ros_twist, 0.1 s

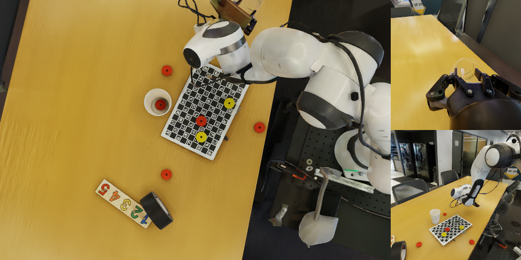R 506 -323 78, -28 -79 -55, -94 33 0, 53. Camera 488 219 1473, 3 -7 -100, -94 -35 0

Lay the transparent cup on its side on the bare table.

twist: {linear: {x: 0.001, y: -0.001, z: -0.030}, angular: {x: -0.04, y: 0.02, z: 0.00}}
gripper: {position: 0.053}
